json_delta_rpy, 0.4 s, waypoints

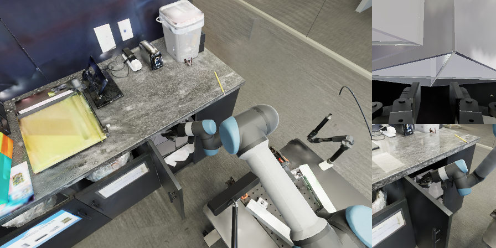R 795 253 -195, 62 63 -47, -72 70 -1, 28. Camera 201 475 812, 47 -29 -83, -53 -85 -1

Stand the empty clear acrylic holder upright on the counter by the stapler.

{"arm": {"position": {"x": 4.9, "y": 4.2, "z": -17.1}, "rotation": {"roll": 0.1, "pitch": 0.1, "yaw": -0.4}, "grip": 0.00}}
